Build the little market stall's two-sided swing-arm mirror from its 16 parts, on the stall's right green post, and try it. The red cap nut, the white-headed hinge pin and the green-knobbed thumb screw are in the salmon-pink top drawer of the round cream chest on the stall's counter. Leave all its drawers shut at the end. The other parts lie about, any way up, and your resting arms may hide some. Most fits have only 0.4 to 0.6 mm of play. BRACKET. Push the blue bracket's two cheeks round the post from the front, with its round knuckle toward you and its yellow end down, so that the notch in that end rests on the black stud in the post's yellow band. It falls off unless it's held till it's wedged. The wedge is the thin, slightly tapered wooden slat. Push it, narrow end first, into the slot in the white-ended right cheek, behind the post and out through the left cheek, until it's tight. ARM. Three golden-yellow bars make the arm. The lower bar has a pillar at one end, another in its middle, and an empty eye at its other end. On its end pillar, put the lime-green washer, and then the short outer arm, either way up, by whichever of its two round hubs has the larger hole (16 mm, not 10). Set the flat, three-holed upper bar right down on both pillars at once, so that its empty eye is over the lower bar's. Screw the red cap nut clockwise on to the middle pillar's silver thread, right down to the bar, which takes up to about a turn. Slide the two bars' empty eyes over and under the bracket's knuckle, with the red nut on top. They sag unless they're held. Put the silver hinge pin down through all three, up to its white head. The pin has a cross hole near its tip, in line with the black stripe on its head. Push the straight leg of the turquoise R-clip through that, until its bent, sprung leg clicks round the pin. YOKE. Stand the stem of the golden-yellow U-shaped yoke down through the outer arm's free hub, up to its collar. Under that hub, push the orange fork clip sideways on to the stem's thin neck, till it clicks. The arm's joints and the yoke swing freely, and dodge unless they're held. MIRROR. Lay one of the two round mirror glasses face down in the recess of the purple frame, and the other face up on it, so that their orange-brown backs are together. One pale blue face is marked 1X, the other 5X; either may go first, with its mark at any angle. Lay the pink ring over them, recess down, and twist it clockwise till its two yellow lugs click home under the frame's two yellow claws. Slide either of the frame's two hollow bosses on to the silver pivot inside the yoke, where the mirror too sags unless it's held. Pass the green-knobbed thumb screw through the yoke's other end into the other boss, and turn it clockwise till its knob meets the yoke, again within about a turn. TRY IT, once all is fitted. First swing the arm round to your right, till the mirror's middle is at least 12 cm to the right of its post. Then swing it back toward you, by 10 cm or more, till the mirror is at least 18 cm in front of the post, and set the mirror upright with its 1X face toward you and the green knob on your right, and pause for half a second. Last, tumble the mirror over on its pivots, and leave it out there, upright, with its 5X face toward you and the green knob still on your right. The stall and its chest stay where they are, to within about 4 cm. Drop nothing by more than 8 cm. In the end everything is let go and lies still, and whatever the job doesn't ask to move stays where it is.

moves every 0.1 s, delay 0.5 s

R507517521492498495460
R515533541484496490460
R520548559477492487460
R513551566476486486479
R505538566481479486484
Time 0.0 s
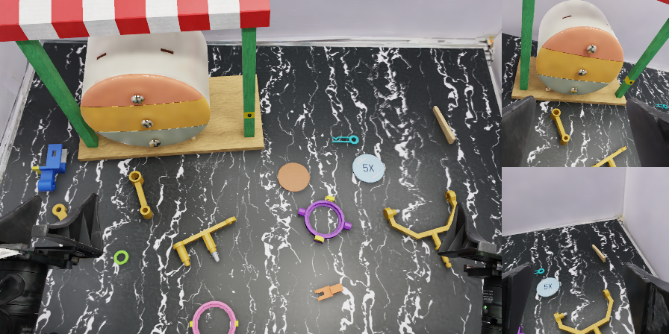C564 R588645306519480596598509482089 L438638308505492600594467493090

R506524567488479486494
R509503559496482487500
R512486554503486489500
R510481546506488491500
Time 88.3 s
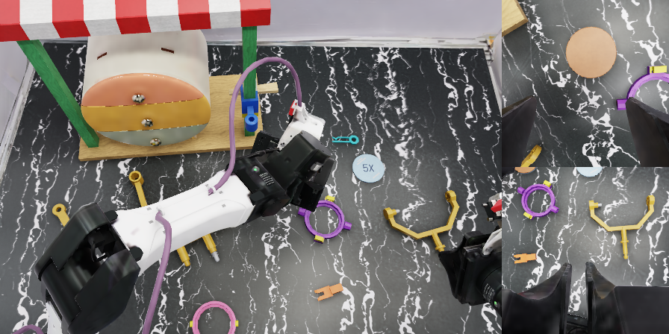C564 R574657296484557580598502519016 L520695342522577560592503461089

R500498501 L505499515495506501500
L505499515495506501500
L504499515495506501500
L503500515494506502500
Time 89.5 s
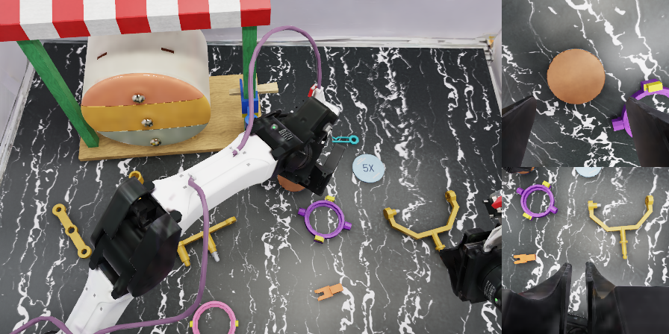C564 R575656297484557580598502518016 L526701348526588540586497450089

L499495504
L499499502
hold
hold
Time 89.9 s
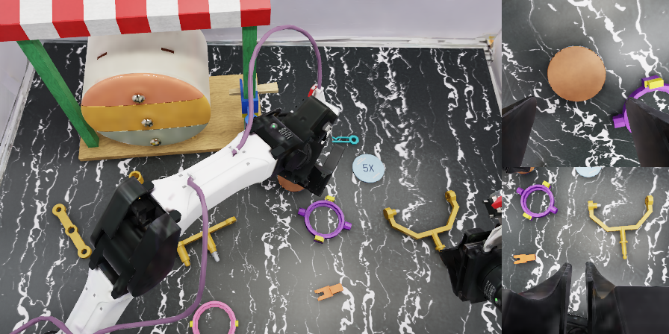C564 R575656297484557580598502518016 L526701349527588540586497449089

hold
hold
hold
L500509502
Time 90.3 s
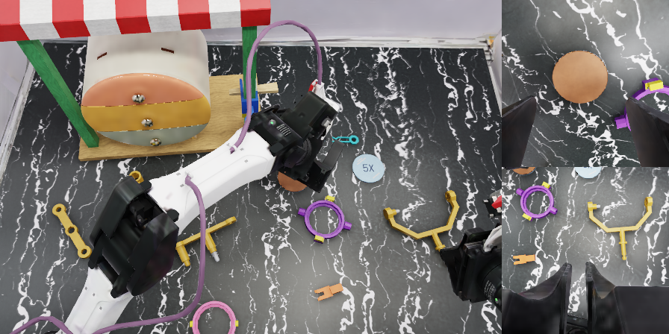C564 R575656297484557581598501519016 L525699350527587541586498448089

L501517504
L501521505
L501526505
L499527504500499501500
L499527503
L498522501
L498521501
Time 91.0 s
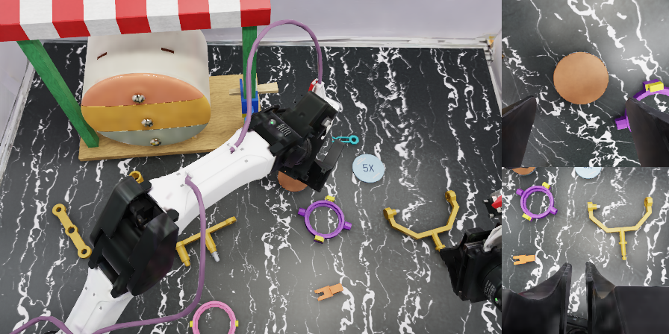C564 R575656297484557581598501519016 L526700351527586542586498449089

L498521500
L497521500
L497523499
L497524499
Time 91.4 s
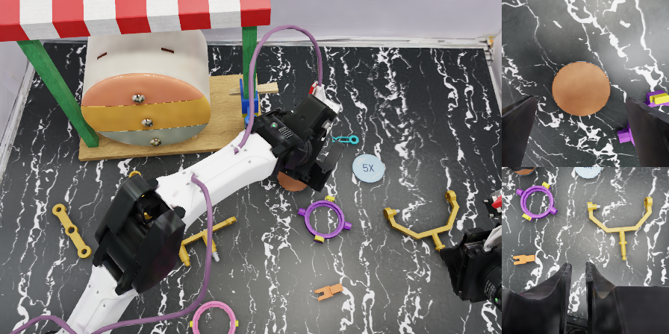C564 R575656297484557581598501519016 L527703352527586543586498449089

L497522499
L497520499
L496517498
L496515498
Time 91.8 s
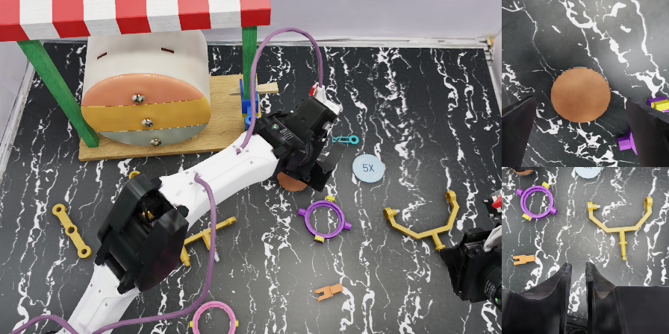C564 R575656297484557581598501519016 L527705353527586544586498449089

L496515497
L496515497
L496513498
L498508499
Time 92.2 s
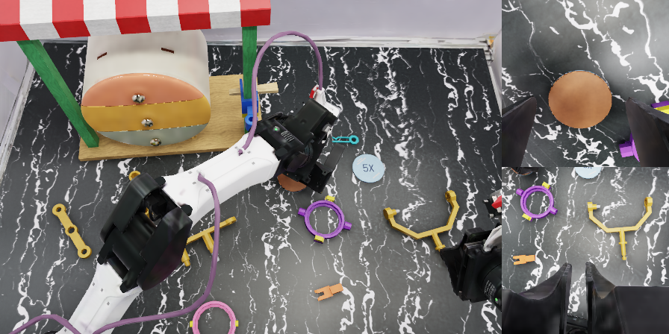C564 R575656297484557581598501519016 L527707353527586543586498449089

L499503501
hold
hold
hold
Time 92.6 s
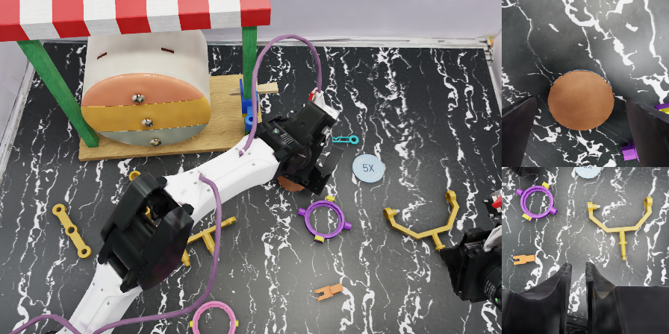C564 R575656297484557581598501519016 L526710352526587542586499449089

hold
L500499499500500500460
L500499499500500499460
L500499499500500499460
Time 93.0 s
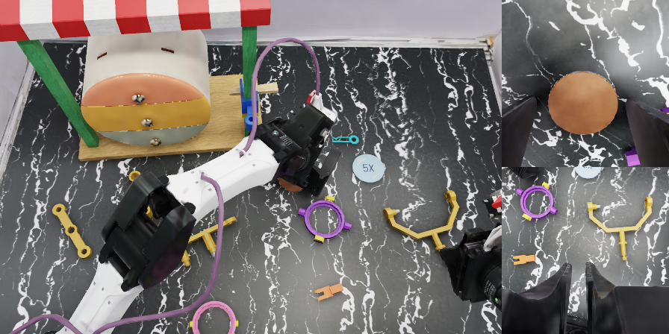C564 R575656297484557581598501519016 L526711353526587543586499449089

L500499499500500500460
L499499498500500500460
L499499498500500500460
L499499498
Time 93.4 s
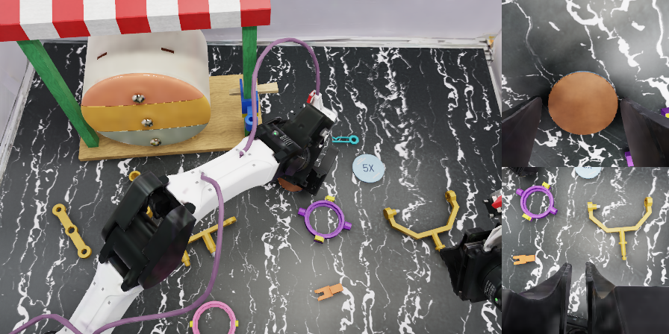C564 R575656297484557581598501519016 L526711353526586543586499449068

hold
hold
hold
hold
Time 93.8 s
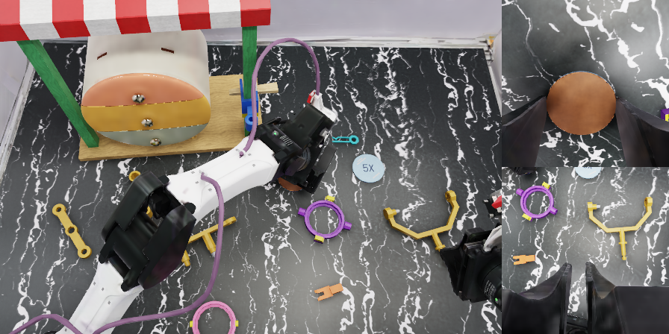C564 R575656297484557581598501519016 L526711353527586543586499449068

hold
L499499498
hold
L501485498
L503471497500501499490
L511462486502508498490
L520453476504515496490
L533452463507526492490
L543453450509534489490
L552460442511540486490
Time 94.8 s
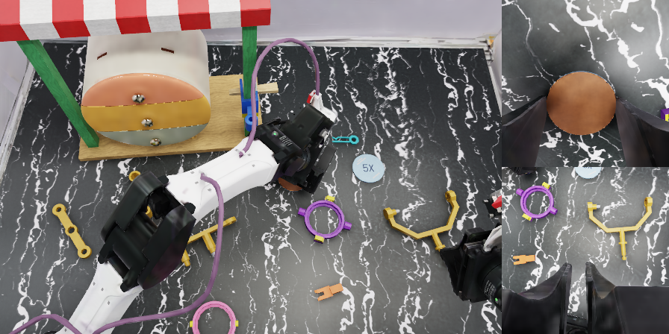C564 R575656297484557581598501519016 L526711353526586543586499449068

L557465443512542484490
L549476460511534485490
L539482476509525486490
L529487491508515488490
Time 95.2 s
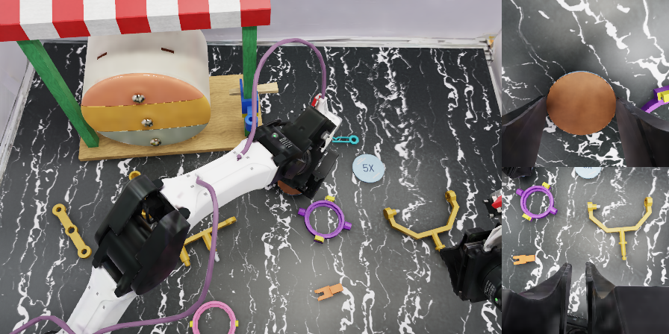C564 R575656297484557581598501519016 L528706345532586539578500437068

L521490498506509490490
L518489498504506491490
L514489497502504493490
L512490495500504494490
